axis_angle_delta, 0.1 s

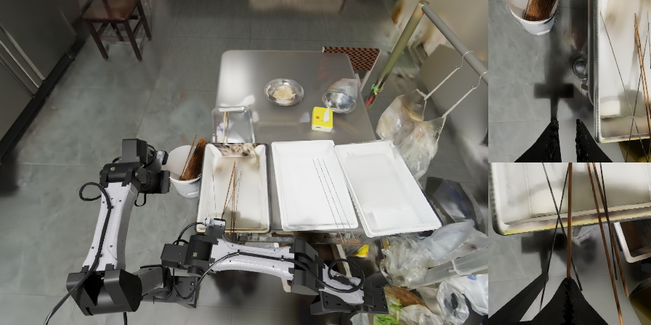R 119 144 116, 47 -5 -88, -11 -99 -1, 2. L 281 315 215, 40 -14 -90, -2 -99 15, 18. Camera -105 41 951, 55 3 -84, 5 -100 0

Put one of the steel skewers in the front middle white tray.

right position: 0.7 -0.8 0.5; rotation: -0.52 -0.73 -0.45 3.3; gripper: 0.0
left rotation: 0.38 -0.50 -0.78 0.1; gripper: 1.7
